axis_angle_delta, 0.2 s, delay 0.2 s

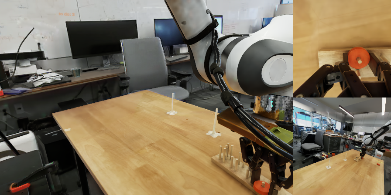R 601 -193 25, -5 2 -100, 16 99 1, 36. Camera 210 -357 357, 50 81 -31, 84 -54 -7

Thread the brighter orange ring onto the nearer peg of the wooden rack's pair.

position: -0.1 0.0 0.0; rotation: 0.61 0.79 0.01 0.7; gripper: 4.8
